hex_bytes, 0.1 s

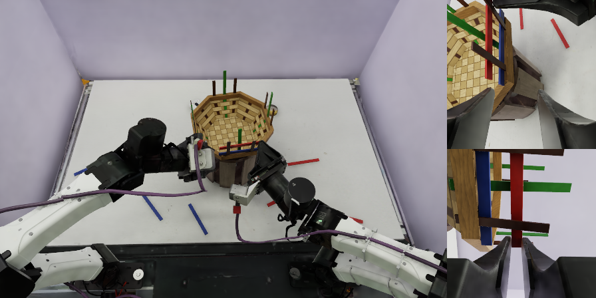R 99 650 430, -57 1 82, -4 -100 -2, 10. L -24 646 389, 89 36 26, 10 41 -91, 44. Camera 927, 1 84 55, 100 -1 0

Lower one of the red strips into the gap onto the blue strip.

7FF804801800800800FFF8008008008008008007C1
